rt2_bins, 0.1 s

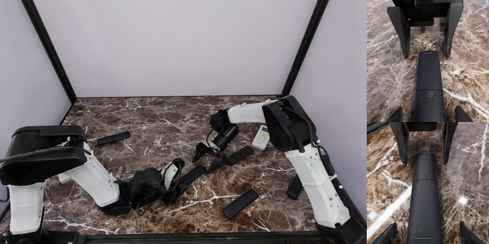R 281 -68 17, -56 62 -55, 75 66 -2, 67. L 210 7 24, 60 -66 -45, -75 -66 -1, 57. Camera -174 -20 663, 73 3 -68, 4 -100 -1

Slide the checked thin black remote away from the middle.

0 128 128 128 128 128 128 72 128 128 129 129 128 129 100
